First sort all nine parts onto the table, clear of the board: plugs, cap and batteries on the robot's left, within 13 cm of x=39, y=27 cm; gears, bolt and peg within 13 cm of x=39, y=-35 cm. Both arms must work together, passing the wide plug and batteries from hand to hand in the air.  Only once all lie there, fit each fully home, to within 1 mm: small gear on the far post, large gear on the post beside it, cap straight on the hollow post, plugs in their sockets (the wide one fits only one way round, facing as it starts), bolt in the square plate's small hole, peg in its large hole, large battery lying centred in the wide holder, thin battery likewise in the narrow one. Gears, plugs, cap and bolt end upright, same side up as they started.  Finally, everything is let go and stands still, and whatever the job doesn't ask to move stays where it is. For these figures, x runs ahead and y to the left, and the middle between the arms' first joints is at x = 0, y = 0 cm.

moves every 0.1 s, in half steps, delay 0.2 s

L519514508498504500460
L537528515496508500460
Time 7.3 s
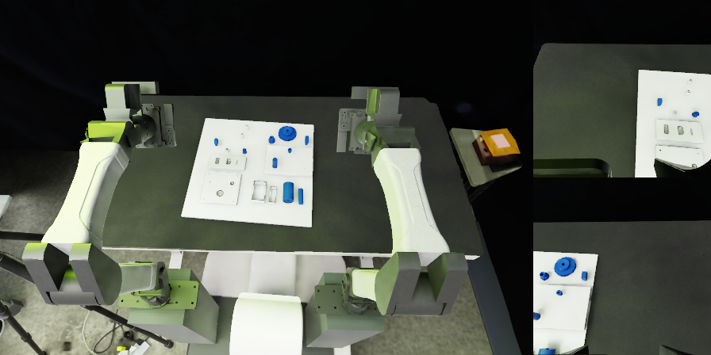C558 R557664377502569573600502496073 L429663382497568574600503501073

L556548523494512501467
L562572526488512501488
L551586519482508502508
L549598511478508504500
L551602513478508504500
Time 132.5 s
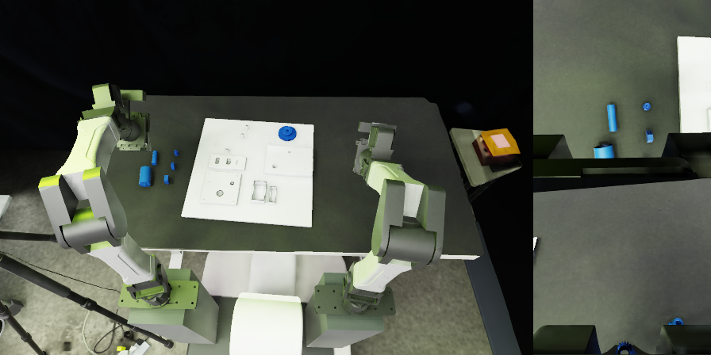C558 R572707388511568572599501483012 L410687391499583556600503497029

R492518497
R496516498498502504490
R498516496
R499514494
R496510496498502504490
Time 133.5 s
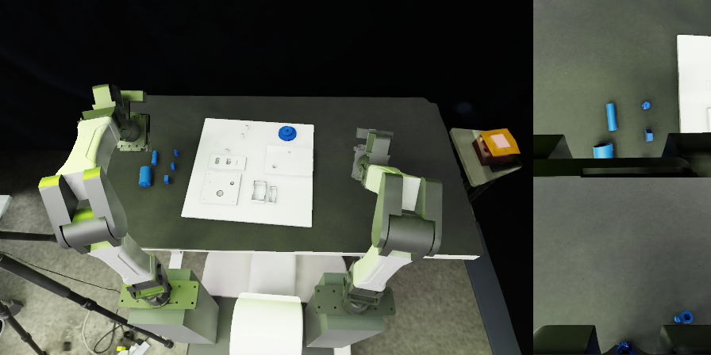C558 R572712387511570571599502483012 L410687391499583555600503497029

R496502498
R496502498
R498502498
hold
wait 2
R498500500498500500517
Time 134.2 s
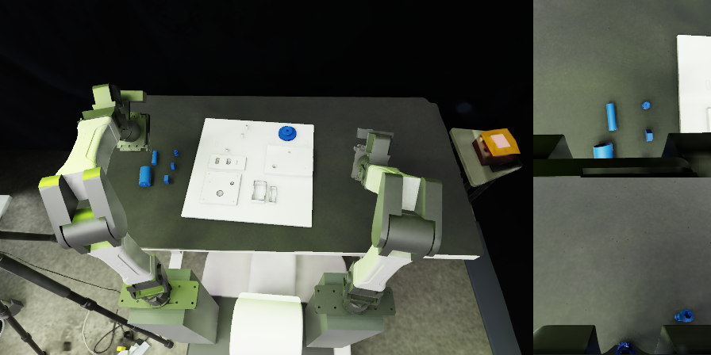C558 R571712387511570570598503482012 L410687391499583555600503497029

R500500500498500500517
R500500500498500500516
hold
hold
hold
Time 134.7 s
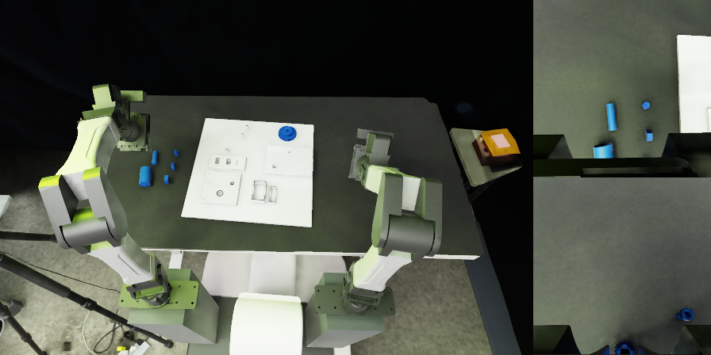C558 R571713386511571570598503482028 L410687391499583555600503497029

R502496504
R502496504
R501484506506500499518
R501472506512500497518
R503464506516500495507
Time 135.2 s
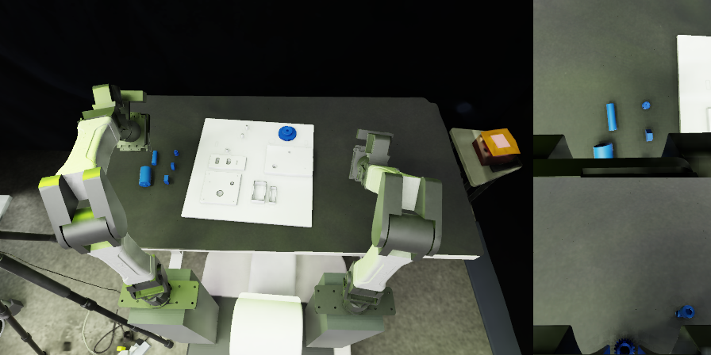C558 R571713386511571569598503482039 L410687391499583555600503497029

R502454504518500496500
R502452500518500496500
R500454498518500496500
R490456503514496495500
R477456510508492497500
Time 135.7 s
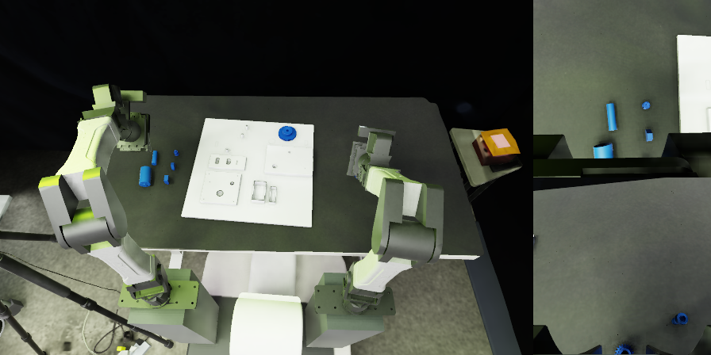C558 R572707388512565575598503482045 L410687391499583555600503497029

R453462526506486499500
R436460546506482499500
R443458553510486497500
R443474551506488499500
R441492547500488498500
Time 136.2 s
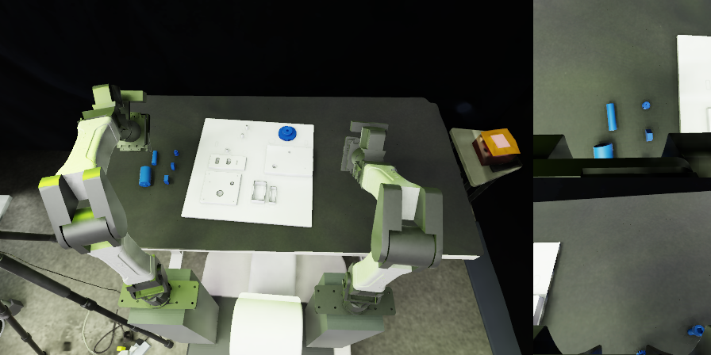C558 R563702392505563577600503491045 L410687391499583555600503497029

R435494552500488498500
R431490556502486498500
R429488556502486500500
R431488556502486500500
R429490556502486500500
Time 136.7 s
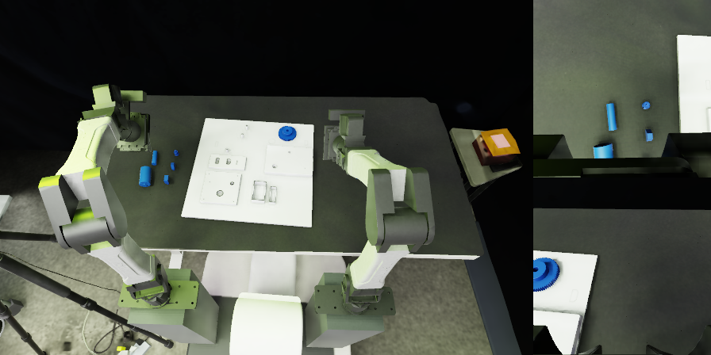C558 R549703402497564576600503502045 L410687391499583555600503497029

R429490556502486498500
R427492554502486498500
R427492554502486498500
R427492556500484498500
R431492554500486500500
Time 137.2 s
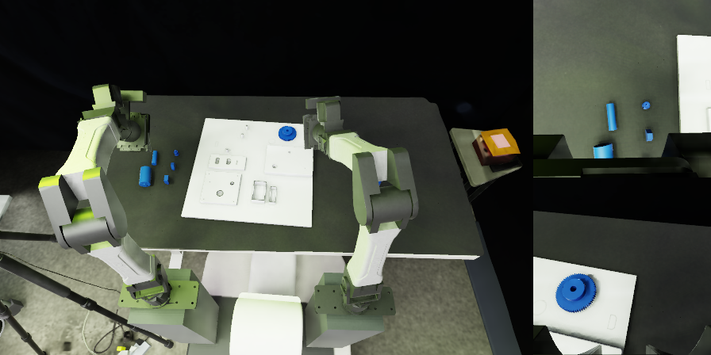C558 R534703413488565575599503513045 L410687391499583555600503497029

R452490538502490500500
R459492530504490500500
R461494529502490500500
R457496530502488498500
R458498524502488498500
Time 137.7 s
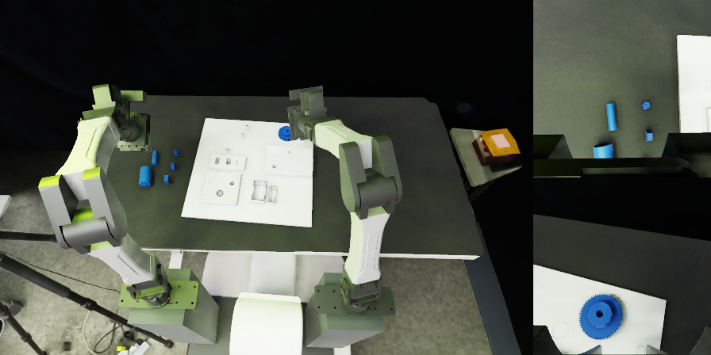C558 R525703421484566574598503519045 L410687391499583555600503497029

R462496519502490498500
R473494514502490498500
R477496514502492500500
R479500514502492500500
R477506514502492498500
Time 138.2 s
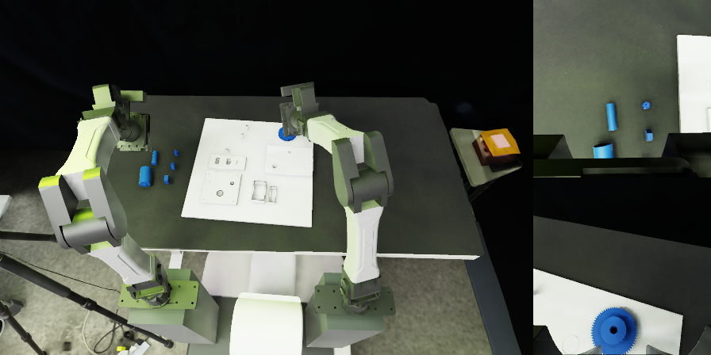C558 R521703424482566573598503522045 L410687391499583555600503497029

R477508512500490498500
R475506514502490498500
R479500512502492500500
R481496508502492500500
R483494507504492500500
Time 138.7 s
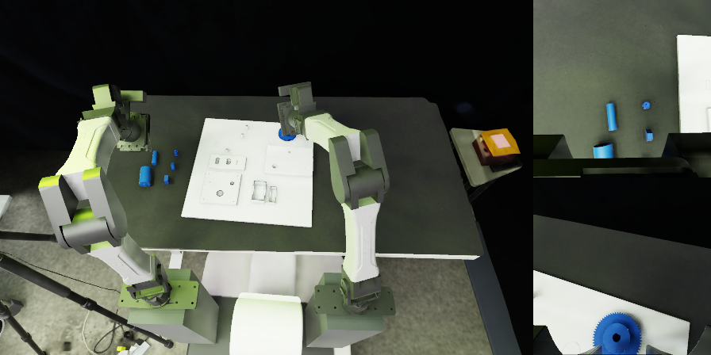C558 R519705426481567572597503523045 L410687391499583555600503497029

R484494505504492500500
R486496503502494498500
R486496505502494498500
R488494505502494500500
R492496503
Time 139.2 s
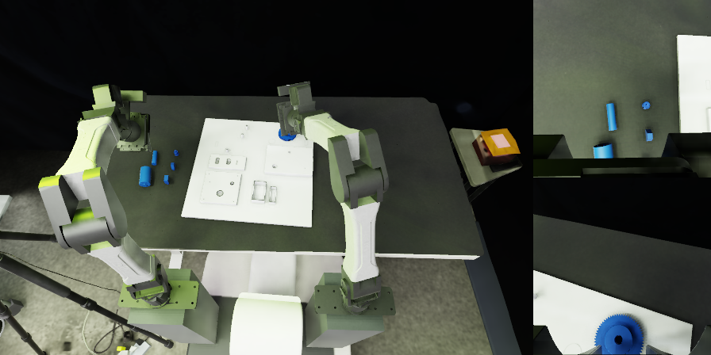C558 R518705426480566572597503524045 L410687391499583555600503497029

hold
hold
hold
R503500510500502500506
R504502518500502500506
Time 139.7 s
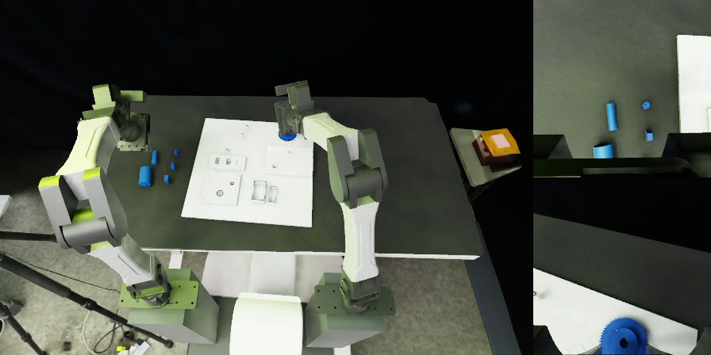C558 R517705426478566572596503526045 L410687391499583555600503497029

R506510519498502500500
R507518511494502497500
R510524503492502497500
R510522501492502497500
R510514501494502497500
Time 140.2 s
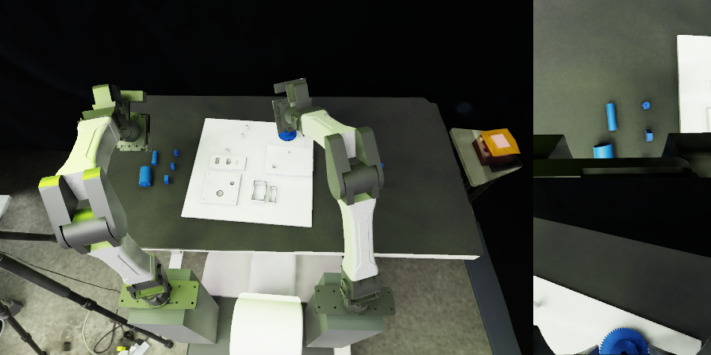C558 R516706429478567571596503527051 L410687391499583555600503497029

R510512501
R510514499494502499500
R510514499494504499500
R510514497494504499500
R512514497
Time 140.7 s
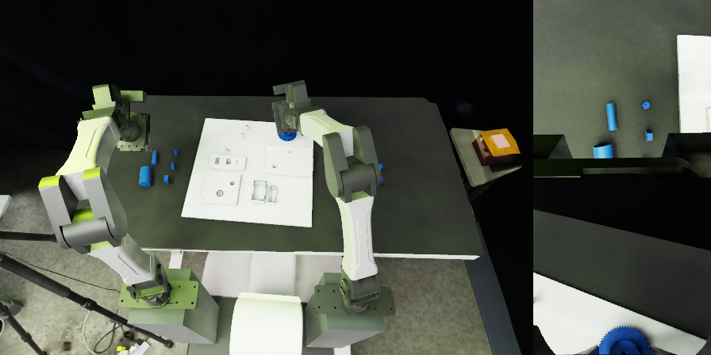C558 R516709429479569569596503527051 L410687391499583555600503497029

R512508499
R510506499
R510506499
R512504499
R512506499
R510506499
R508506499
R506504499
R504504498
R504502498
R502502498
R502502498
hold
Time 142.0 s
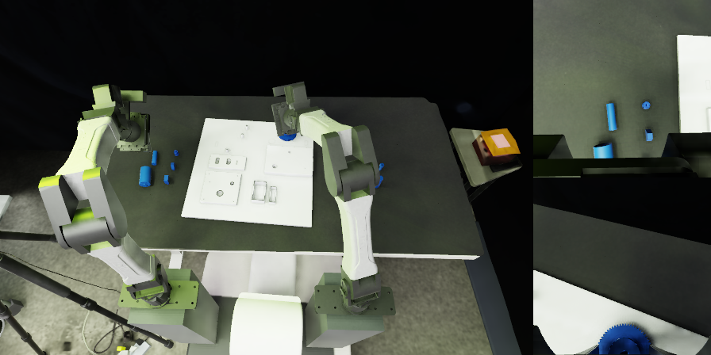C558 R516710429479570568596503527051 L410687391499583555600503497029

hold
hold
R502502498498500498460
R502502498498500498460
R500500502500500500464
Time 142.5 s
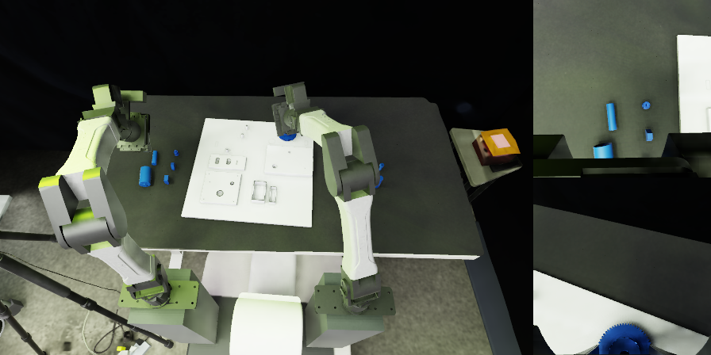C558 R516711429479571568596503526036 L410687391499583555600503497029

R502498502502500500471
R500498502502500500471
R500498502500500500471
R500480502
R500460502502502500490
R527442494504508500490
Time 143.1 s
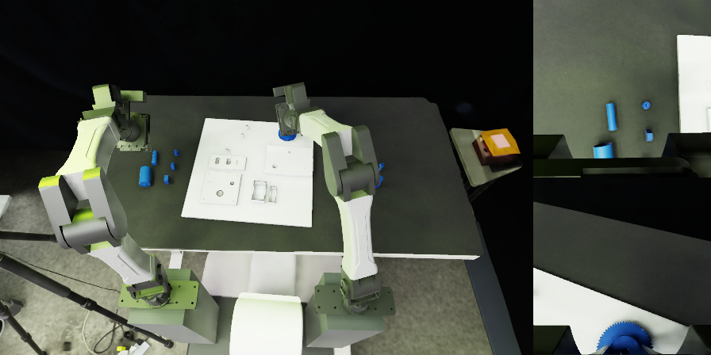C558 R516711428479572567596503526029 L410687391499583555600503497029

R553426487508516501490
R578426477510520501490
R593428470510522501490
R591440466510520501490
R585454466510518501490
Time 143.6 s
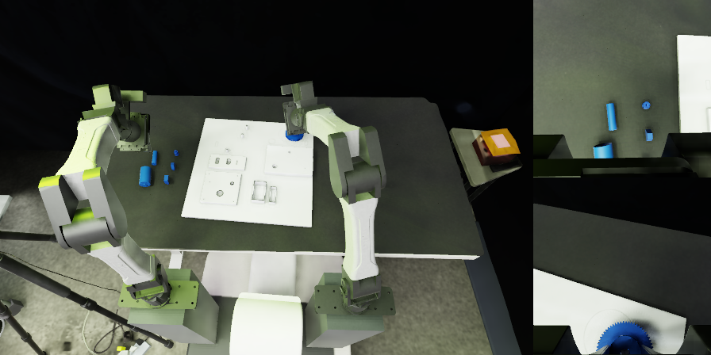C558 R526706425485573567598503518029 L410687391499583555600503497029

R582464461508518501490
R582466461508518501490
R582462463508518501490
R582460463510518499490
R581460465510516499490
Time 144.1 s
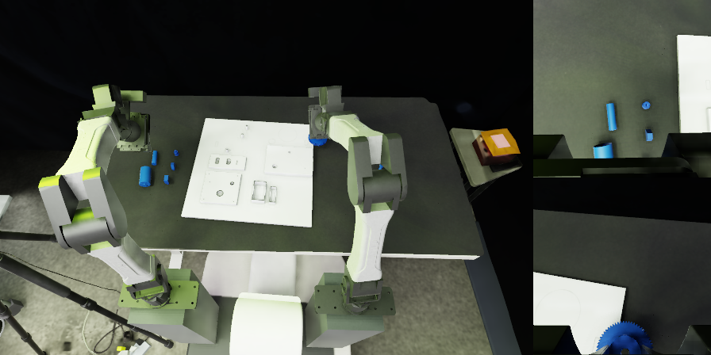C558 R544706418494573568600503505029 L410687391499583555600503497029

R553462475510510499490
R553466475508510499490
R559468469508510499490
R570468462508512499490
R555466473510508499490
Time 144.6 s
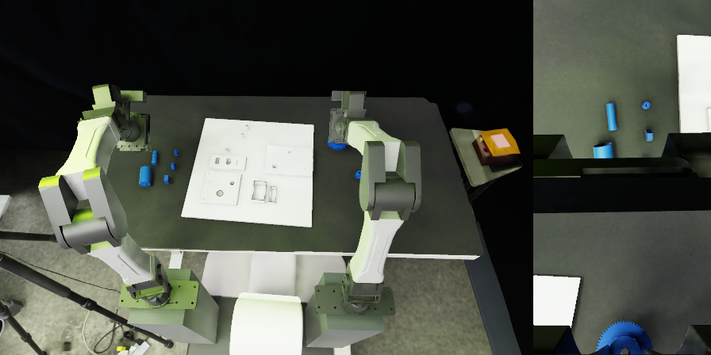C558 R558705413502573569600503494029 L410687391499583555600503497029

R553472475510508497490
R551482472508506497490
R553488467506506499490
R541484474506504499490
R526488482508502497490
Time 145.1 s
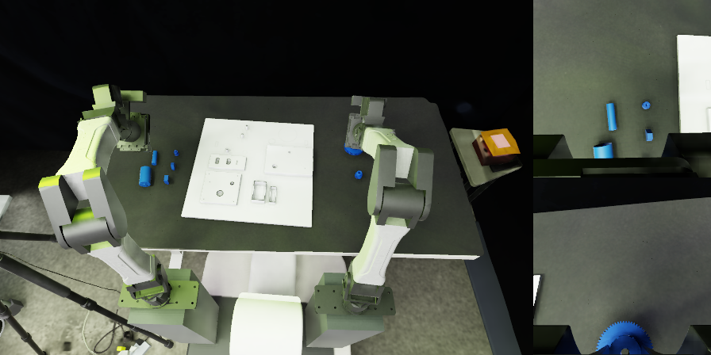C558 R572706408509572569599503483029 L410687391499583555600503497029

R513492489510500497490
R509500487508500497490
R505502484
R503502486
R499502490
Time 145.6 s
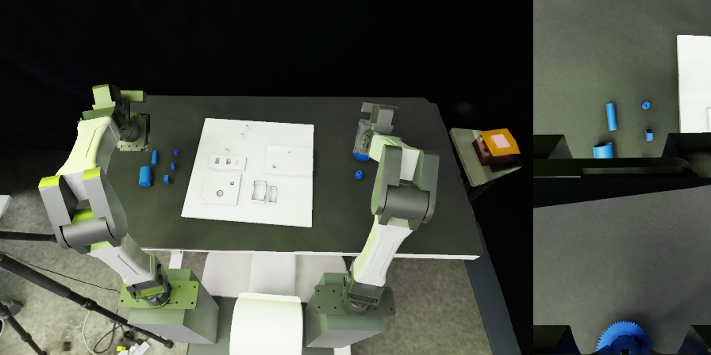C558 R577709406513570570598503480029 L410687391499583555600503497029

R495504491
R493504491
R493508489498498500490
R493510489
R493512489
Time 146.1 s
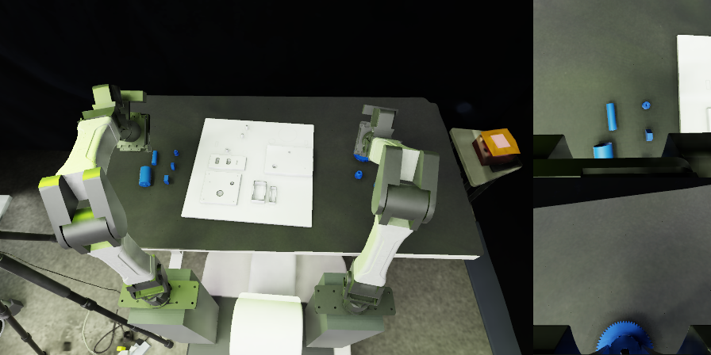C558 R578710406513569571598503479029 L410687391499583555600503497029

R493514487
R491516487
R491516487496498500490
R493516487
R493512489
R493510489
R493508489
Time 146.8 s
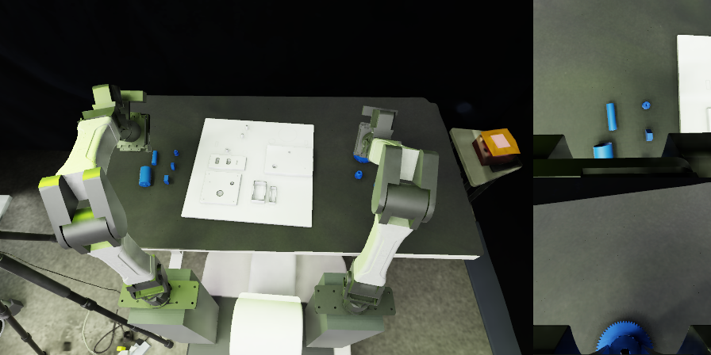C558 R578711406513570571598503479029 L410687391499583555600503497029

R493508489
R495506491
R497502494
R498500496
R498500496
R498500496498498500518
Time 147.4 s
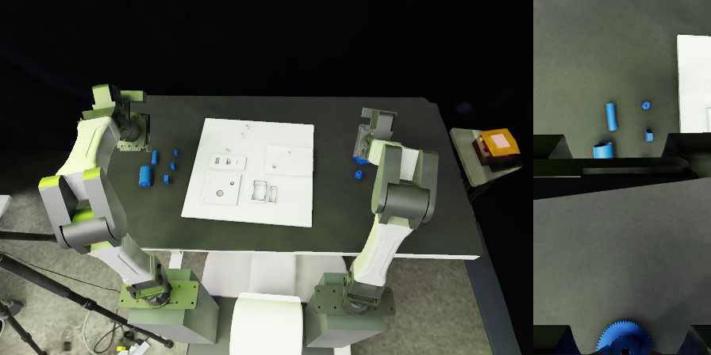C558 R578712405513570570598503479029 L410687391499583555600503497029

R498500496498498500518
R498500496500498500517
hold
R500494500
R500494500
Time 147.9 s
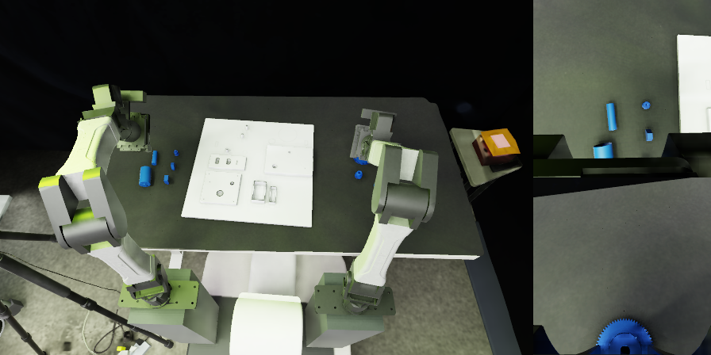C558 R577713404513571570598503479046 L410687391499583555600503497029

R500496500
R502494500
R502484502504500498500
R502474504510502497500
R501462506514502497500
R503452510518502498500
R503444512520502498500
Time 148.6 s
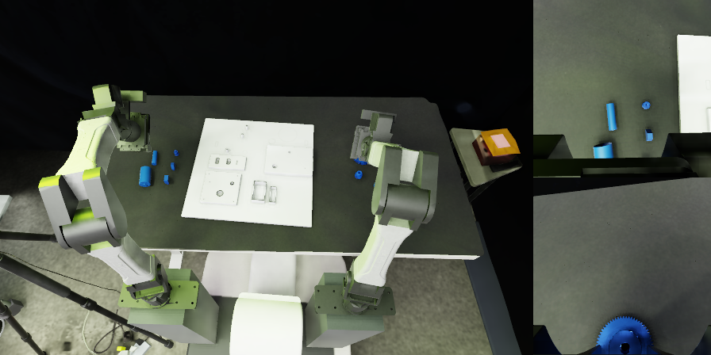C558 R577713403513570570598502480046 L410687391499583555600503497029

R503444512520502498500
R495450489514500497500
R489454469510500499500
R485466446510500499500
R480478436508498499500
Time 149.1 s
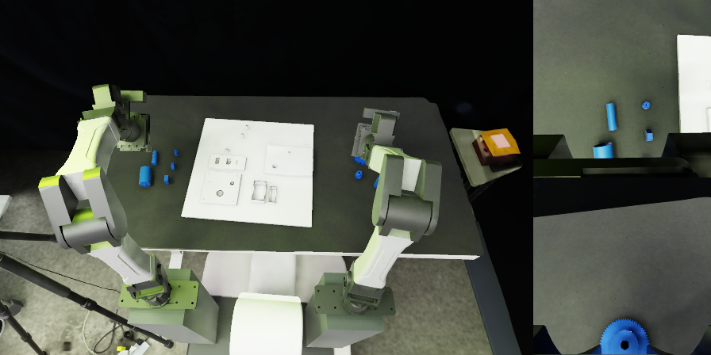C558 R577705401514564576598502480046 L410687391499583555600503497029

R478490434506498501500
R483490464506498501500
R486488475508498499482
R486488477508498499482
R484492472508498501494
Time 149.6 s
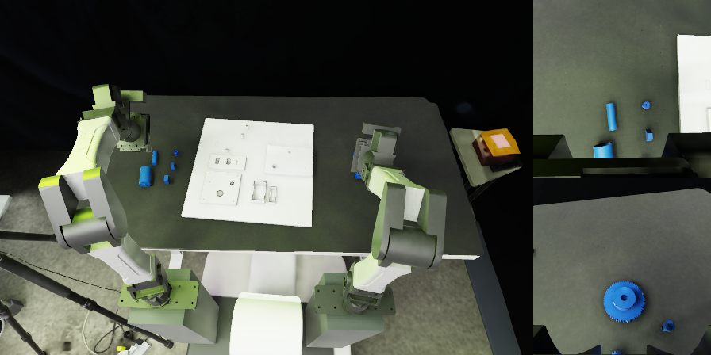C558 R574704388514562577598502480034 L410687391499583555600503497029

R484490478508498501507
R485490485506498501500
R487490491506498501500
R490488497506498501500
R490494499506498501500
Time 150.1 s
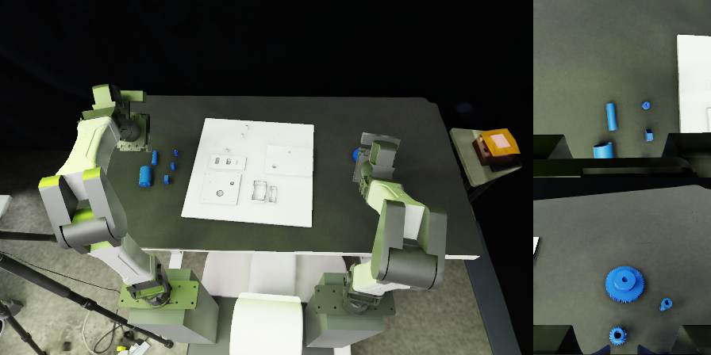C558 R572705381514561578598502481028 L410687391499583555600503497029

R492498503506498501500
R491504505506498501500
R491504507
R491500507
R491500507
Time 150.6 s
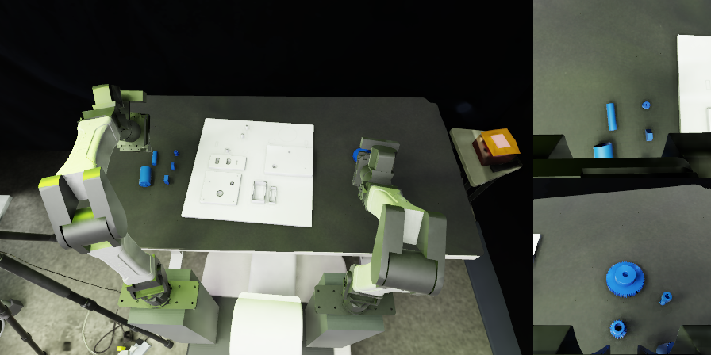C558 R572706379514560579598502481028 L410687391499583555600503497029

R491498509
R493496509
R493496509
R493496509
R495498508
R497498506
R500500504
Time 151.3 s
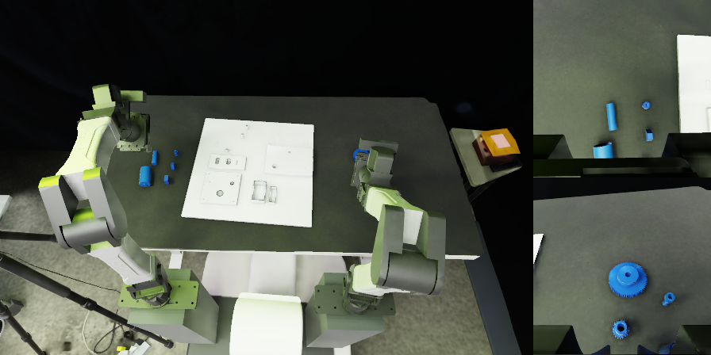C558 R571706380513559580598502482028 L410687391499583555600503497029

hold
hold
R500498504
R500496504
R500496504
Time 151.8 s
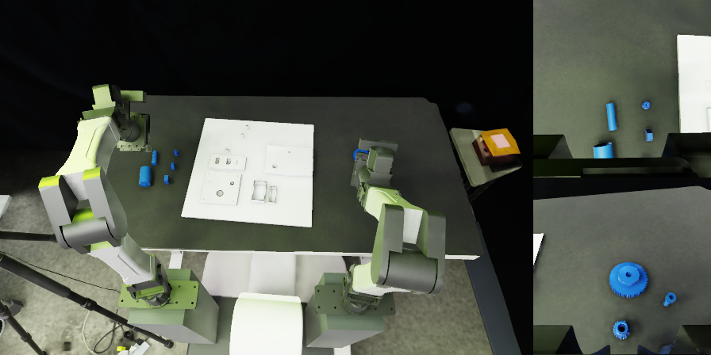C558 R571707380513560579598502482028 L410687391499583555600503497029

R500496504
R500496504
R500496504
R500496504
R500496504
R500496504
R500496504
R500496504
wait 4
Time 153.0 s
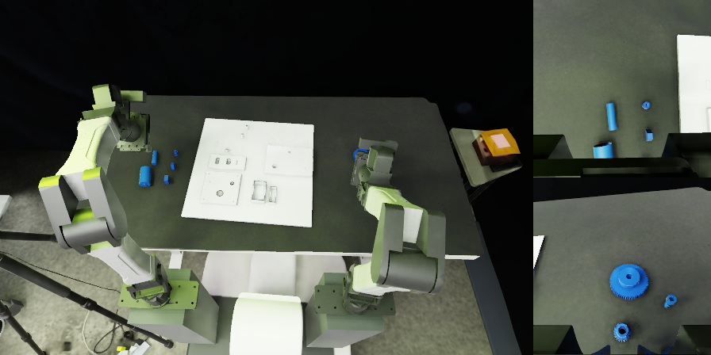C558 R571706380513559580598503482028 L410687391499583555600503497029

R500500518500500500505
R503502532500500500505
R503502532
R504508522498500500500
R505512516496500500500
R503510510
R505512507496502500500
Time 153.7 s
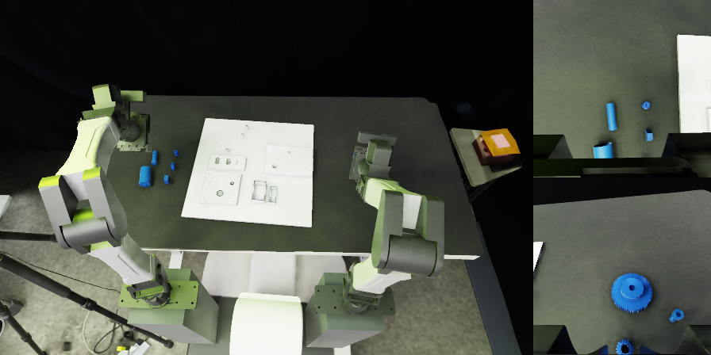C558 R571708386512560579598503482032 L410687391499583555600503497029

R508512503496502500500
R508514501
R506514497494502499500
R507516495494502499500
R507514495
